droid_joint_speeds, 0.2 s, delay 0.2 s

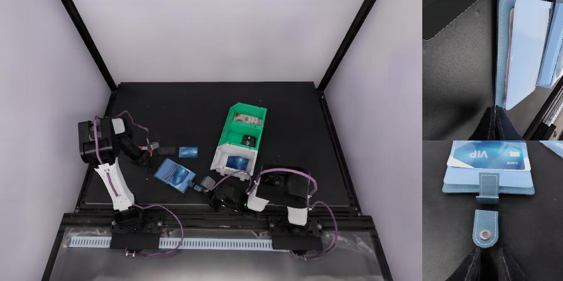R joints 74 108 22 53 12 7, 138 47 13, 42 73 -54, 87 -49 1, 13. L joints 15 119 66 -71 27 53, 236 285 21, -35 -57 -74, -37 -65 67, 0. Camera -182 -3 965, 51 3 -86, 2 -100 -2

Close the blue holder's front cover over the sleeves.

[0.00, 0.00, 0.00, 0.00, 0.00, 0.00, 0.84, 0.00, 0.00, 0.01, -0.01, 0.00, 0.00, 1.00]
